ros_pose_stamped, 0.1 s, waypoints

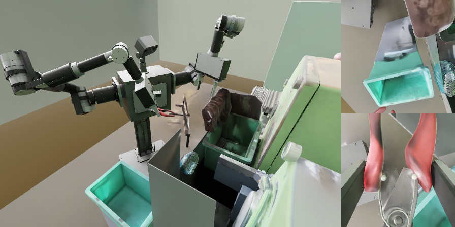R 461 -81 516, 15 38 -91, 94 -34 1, 41. L 477 163 570, 1 -15 -99, 98 19 -2, 82. Base. Head 24 39. Camera 1039 -323 930, -73 39 -56, 47 88 0
right_pose: {position: {x: 0.4607, y: -0.0814, z: 0.5162}, orientation: {x: -0.801, y: -0.562, z: -0.172, w: 0.114}}
right_gripper: {position: 0.0407}
left_pose: {position: {x: 0.4768, y: 0.1629, z: 0.5696}, orientation: {x: 0.632, y: 0.771, z: -0.055, w: 0.052}}
left_gripper: {position: 0.0815}
base: {forward: 0.0000, left: 0.0000, turn_left: 0.000}
head: {pan: 0.419, tilt: 0.680}

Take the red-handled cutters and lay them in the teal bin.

right_pose: {position: {x: 0.4821, y: -0.1308, z: 0.4953}, orientation: {x: -0.860, y: -0.461, z: -0.196, w: 0.098}}
right_gripper: {position: 0.0000}
left_pose: {position: {x: 0.5156, y: 0.2039, z: 0.5670}, orientation: {x: 0.608, y: 0.794, z: -0.016, w: 0.004}}
base: {forward: -0.0004, left: 0.0000, turn_left: 0.000}
head: {pan: 0.416, tilt: 0.677}
